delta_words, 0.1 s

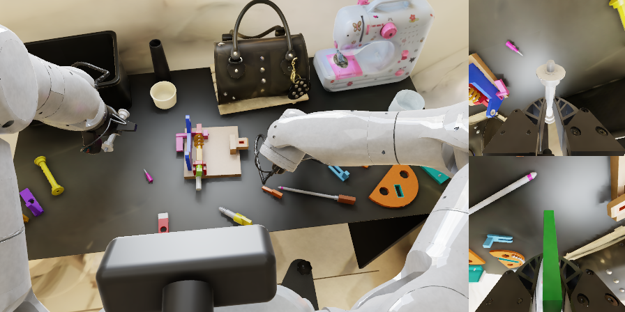R 167 758 493, 24 83 50, -81 -11 57, 10. L -298 731 514, 0 92 39, -98 -7 17, 14. Camera 856, 0 86 51, 100 0 0

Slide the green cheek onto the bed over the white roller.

R right 0 tipaway 0 close 10 L right 62 up 14 away 14 cw 16 tipleft 1 close 14
